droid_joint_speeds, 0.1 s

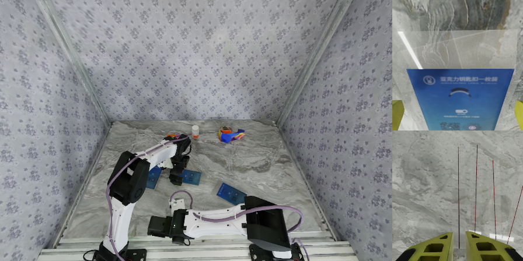R joints 81 115 79 -47 20 71, 117 77 27, 36 6 -93, 16 -99 0, 9. L joints -31 124 95 -58 9 -106, 348 71 19, -6 -14 -99, 97 -25 -2, 92. Camera -76 25 811, 68 -3 -73, -3 -100 1

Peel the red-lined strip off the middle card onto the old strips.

[0.00, 0.01, 0.03, -0.03, 0.01, 0.00, 1.00, 0.00, 0.00, 0.00, 0.00, 0.00, 0.00, 0.00]
